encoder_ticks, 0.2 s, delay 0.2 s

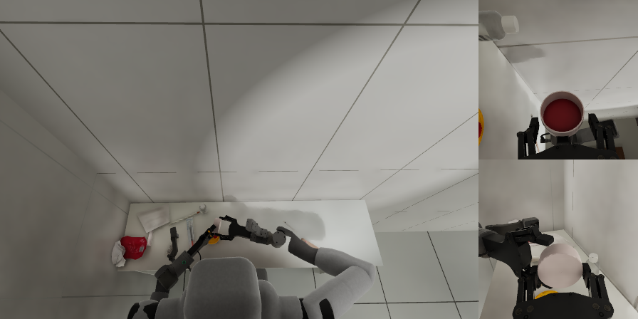R joints 35 53 -83 -105 45 -25 15, 312 44 130, 24 97 0, 97 -24 0, 64. L joints 45 10 -3 -126 -93 40 -11, 298 68 133, 72 -70 -1, 0 0 100, 72. Camera 60 -14 1192, 48 -3 -88, -3 -100 2
2442,2651,1105,850,2564,1760,2214,64,2556,2167,2011,616,990,2504,1918,72

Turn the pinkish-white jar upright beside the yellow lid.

2442,2651,1105,850,2564,1760,2214,53,2526,2176,2025,626,972,2492,1943,72
